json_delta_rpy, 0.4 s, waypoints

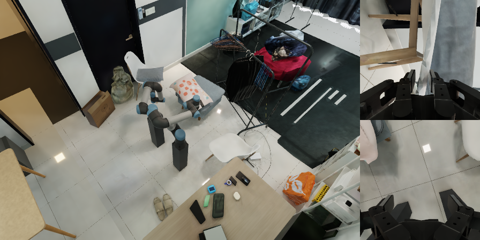R 323 -156 847, 12 8 -99, -32 -94 -12, 85. L 449 916 426, 57 79 -21, 13 17 98, 23. Camera -817 -1176 2728, 39 45 -80, 75 -66 0

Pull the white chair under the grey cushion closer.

{"right": {"position": {"x": -8.0, "y": 99.8, "z": -53.1}, "rotation": {"roll": 1.5, "pitch": -10.3, "yaw": 23.5}}, "left": {"position": {"x": -26.7, "y": -147.5, "z": 2.5}, "rotation": {"roll": 0.1, "pitch": -0.3, "yaw": -5.1}, "grip": 0.00}}
